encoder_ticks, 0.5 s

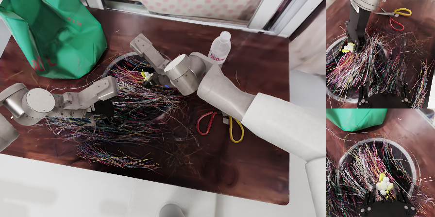R joints 79 -2 -98 -59 90 45 -10, 508 180 86, 30 44 -85, 82 -57 -1, 43. L joints -8 90 28 -116 -49 22 -38, 361 247 120, 27 -58 -77, -90 -43 0, 69. Camera 184 81 767, 31 5 -95, 17 -99 0
2943,2024,929,1374,3076,2560,1934,43,1962,3068,2369,728,1491,2296,1611,69

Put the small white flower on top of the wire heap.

2889,1983,931,1454,3015,2536,1964,60,1962,3068,2369,728,1491,2296,1611,70
